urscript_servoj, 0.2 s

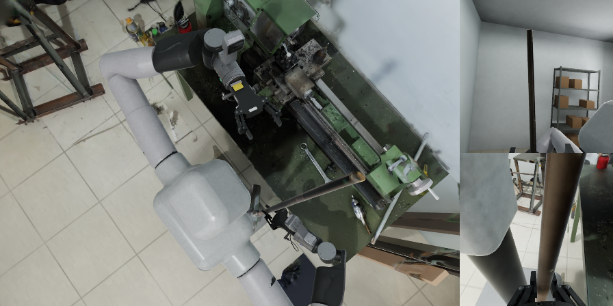R joints -66 84 31 -123 46 -11 62, 164 -124 149, -24 87 -43, 97 21 -11, 16. L joints 63 100 -92 -118 -121 20 -56, 240 69 622, -18 -97 18, -98 20 8, 70. Camera 64 -27 1329, 11 13 -99, 79 -62 0
servoj([-1.1527, 1.4727, 0.5486, -2.1508, 0.8095, -0.1915, 1.0748]) # right
rq_move(196) # right
servoj([1.1059, 1.7405, -1.6058, -2.0557, -2.1101, 0.3554, -0.9799]) # left
rq_move(0) # left

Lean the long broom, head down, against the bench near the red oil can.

servoj([-1.1207, 1.7523, 0.5673, -2.1654, 0.9601, -0.2108, 0.9829]) # right
rq_move(255) # right
servoj([1.1159, 1.7951, -1.6043, -2.0592, -2.1442, 0.2999, -0.9613]) # left
